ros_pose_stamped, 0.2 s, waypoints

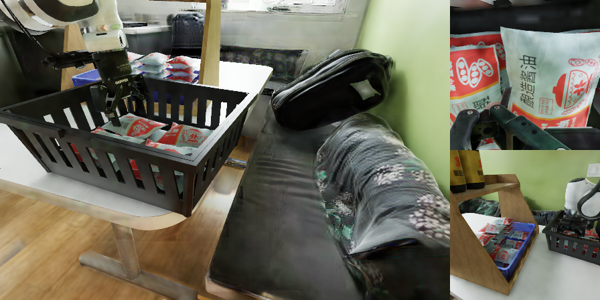R 519 14 69, 5 -16 -99, 96 27 0, 87. Camera 248 -528 323, 67 54 -51, 65 -76 4
pose: {position: {x: 0.5188, y: 0.0138, z: 0.0694}, orientation: {x: 0.602, y: 0.794, z: -0.049, w: 0.066}}
gripper: {position: 0.0874}

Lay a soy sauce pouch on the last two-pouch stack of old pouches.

pose: {position: {x: 0.5216, y: 0.0102, z: 0.0463}, orientation: {x: 0.607, y: 0.790, z: -0.050, w: 0.067}}
gripper: {position: 0.0876}
